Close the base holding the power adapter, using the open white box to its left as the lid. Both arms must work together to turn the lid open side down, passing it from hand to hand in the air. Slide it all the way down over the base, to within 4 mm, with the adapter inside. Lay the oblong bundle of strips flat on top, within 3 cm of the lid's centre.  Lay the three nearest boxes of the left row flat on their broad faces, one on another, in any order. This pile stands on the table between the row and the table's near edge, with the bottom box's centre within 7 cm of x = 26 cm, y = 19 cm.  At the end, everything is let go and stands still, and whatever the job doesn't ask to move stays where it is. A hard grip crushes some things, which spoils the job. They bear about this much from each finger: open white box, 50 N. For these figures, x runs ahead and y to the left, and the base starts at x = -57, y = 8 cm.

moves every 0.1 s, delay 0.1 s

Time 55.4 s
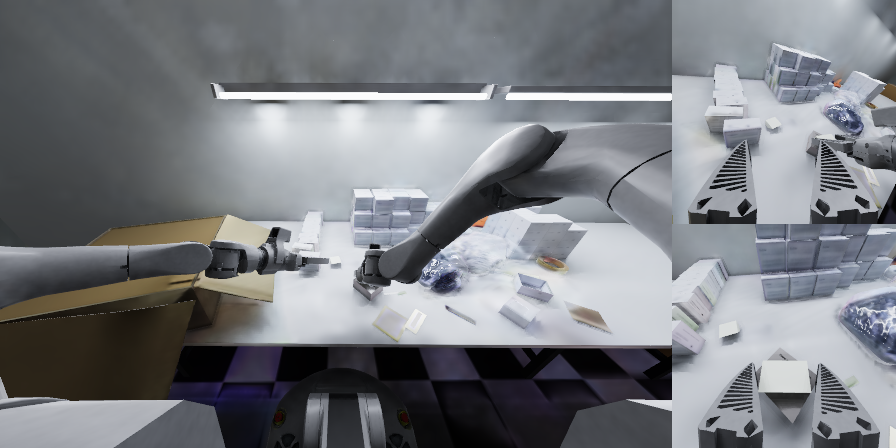C530 R537646396511575565599500483107e584522323 L480622394548558565587474458119e386528286 E500530

R498489496505500499500 L494507510500494504500
R497492498503499500500 L496505506500496503500
R499491499504497500500 L496506505500496503500
R501487500505496500500e493487502 L494507508500494504500
R501484499506496500500e491485502 L494509508499494504500
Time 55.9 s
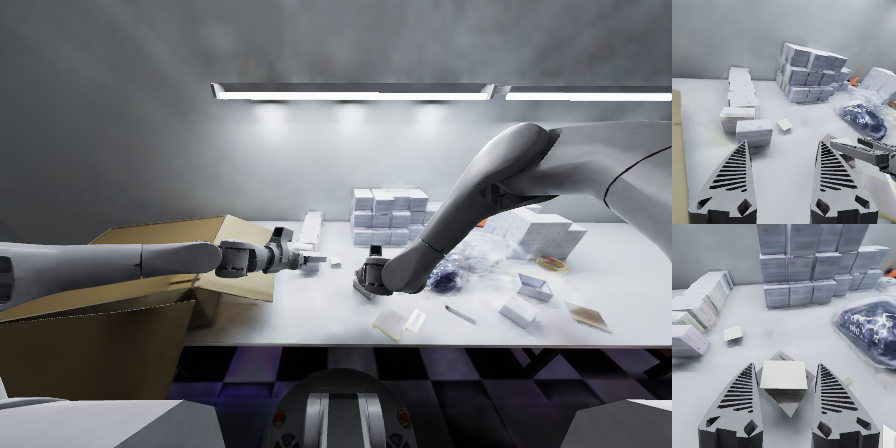C530 R538642394510570570599500485107e582520323 L477624399538560570592481466119e388529289 E500530

R499481500507496499500 L495509508499494504500
R498487500505497499500 L495507507500496503500
R501491500503495500500 L496507507500496503500
R504492500503493501500 L492509509500494504500
R506491500503492501500 L493509509500494505500
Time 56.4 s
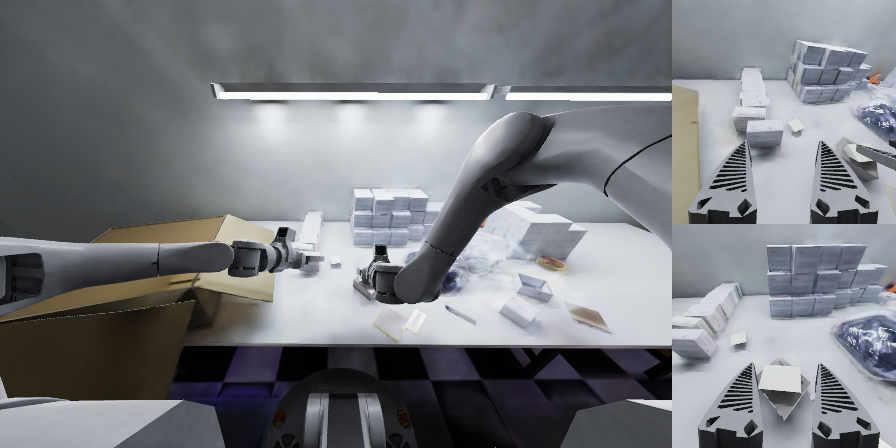C530 R539637393505565576600500493107e581515323 L474627403527562573596488475119e391531294 E500530

R505490500503492501500 L493510509499494505500
R503492500502495500500 L496508505499496503500
R503494500502494500500 L497508506500496502500
R504495500502491501500e526496491 L495509508500495503500
R508495500501490501500e533495488 L495511510499495504500
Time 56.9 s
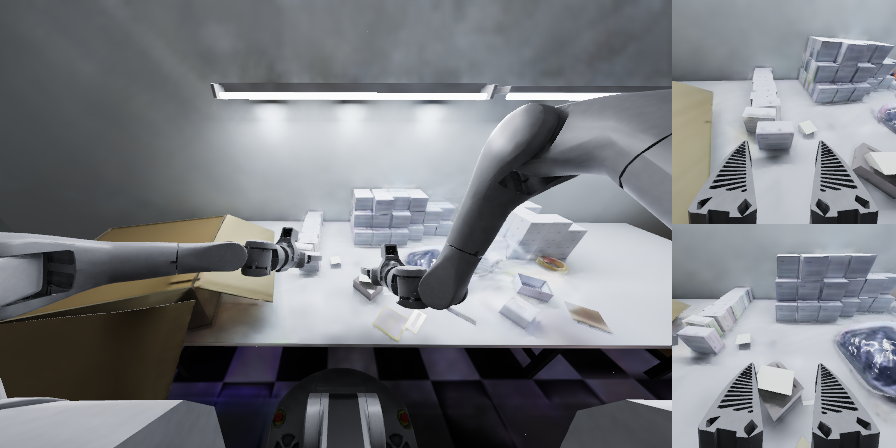C530 R541633393494561579600501507107e587511321 L470630407516564575598494483119e395533299 E500530

R513496500501491500500 L495511510499496504500
R507496500501494500500 L498507505500498502500
R504496500501494501500e522498489 L499508505499498501500
R504495499501491501500e531499484 L498510509
R513496500501491500500 L498512511500498501500
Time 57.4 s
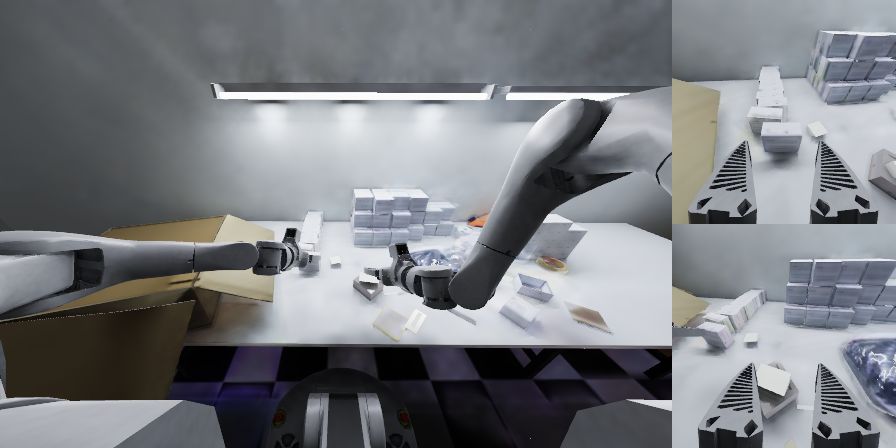C530 R545632392483560578598501521107e600510314 L469634412510564576599498488119e399536303 E500530

R512495501501491500500 L500512510500498502500
R515495501501491500500 L501507506
R516495501502491500500e546512459 L501503502
R517495501502492501500e538513461 L499502499
R514495502501493501500 L498502499
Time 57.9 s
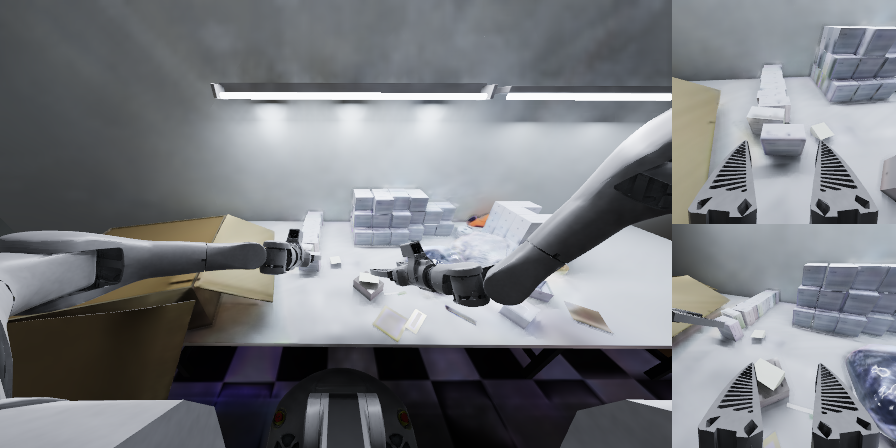C530 R550630391469559575593501538107e619512300 L469636415508565576599500490119e402537306 E500530

R511494503502493500500
R510496502502493500500e517508476
R510497501501494500500e516510476
R508496502501494500500
R506495503501494500500
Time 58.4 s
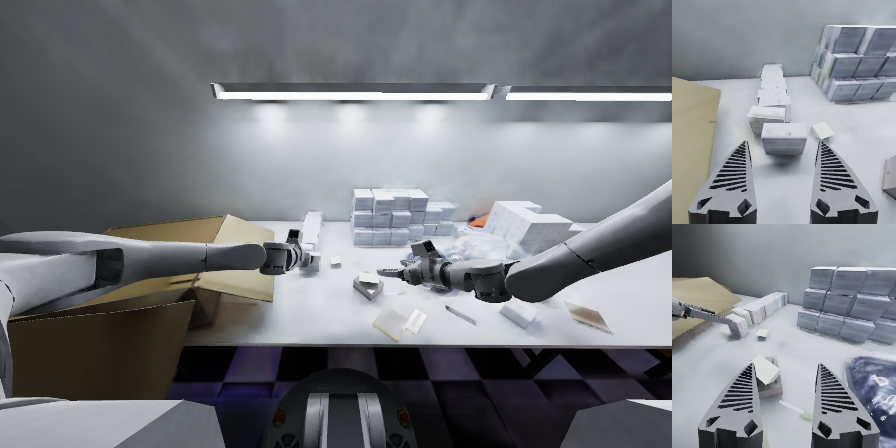C530 R554628391459557571587501549107e627516288 L469637414508565576599500490119e402537305 E500530

R507496501501495500500e509510482
R506498500501496499500e510514480
R507497502501497500500
R505498502501497500500
R505497502502496500500e506512486
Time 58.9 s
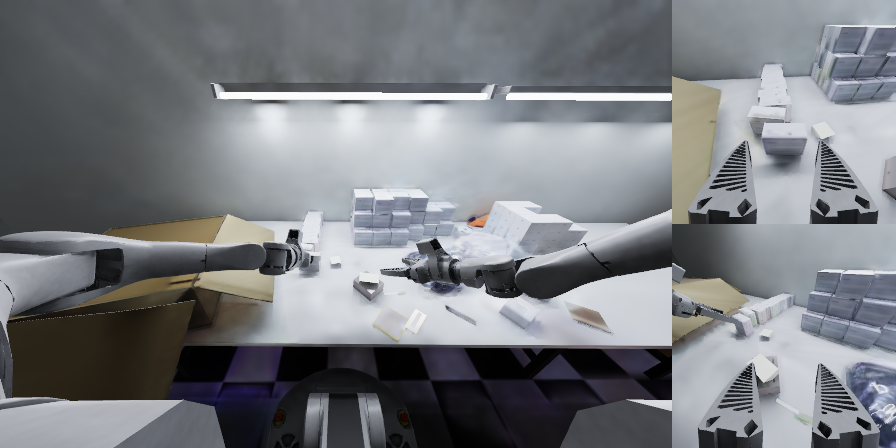C530 R556627391454556569584501555107e631519282 L468637414508565576599500490119e402537305 E500530

R505498500501495500500e507515482
R508500500500497500500
R507500500501497499500
R505498501501495499500e503512488
R506497501501495500500e504515486
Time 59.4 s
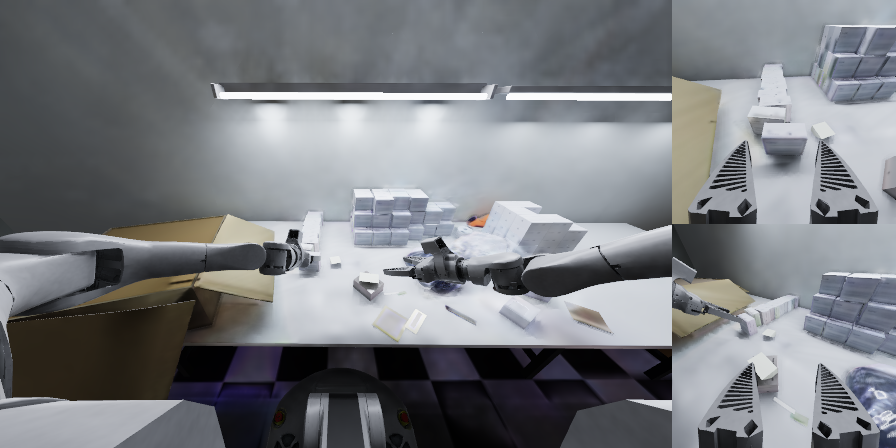C530 R557625391448555565578500562107e632523277 L468637414508565576599500490119e402537305 E500530

R510501500500497500500
R507503499
R502500501
Re501505496
Re501505497
